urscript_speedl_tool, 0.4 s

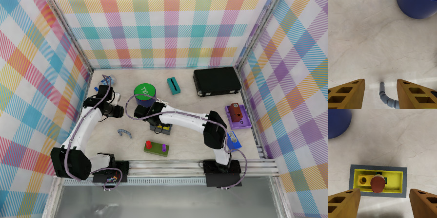R -21 816 410, 15 87 47, 97 -4 -24, 57. L -274 798 441, 5 93 37, 99 -1 -12, 37. Camera 967, -1 87 50, 100 1 0

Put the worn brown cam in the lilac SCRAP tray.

speedl(in_tool([-0.027, -0.012, 0.018, 0.02, 0.03, 0.02]), a=5) # right
rq_move(97) # right
speedl(in_tool([0.000, 0.000, 0.000, 0.00, 0.00, 0.00]), a=5) # left
rq_move(152) # left
